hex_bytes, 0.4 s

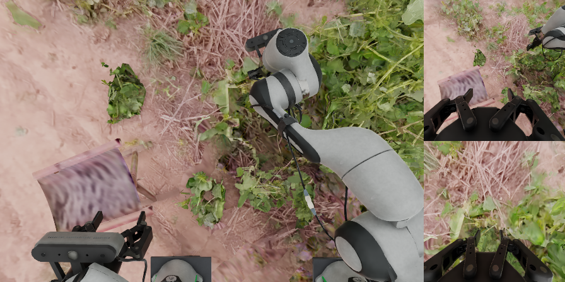R 168 894 273, 1 99 10, 95 -4 32, 52. L -207 523 -144, -1 88 47, 100 1 -1, 89. Camera 1055, -3 100 3, 100 3 0

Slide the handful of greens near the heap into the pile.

7F078FA067548725CB6B080080080080080080000C
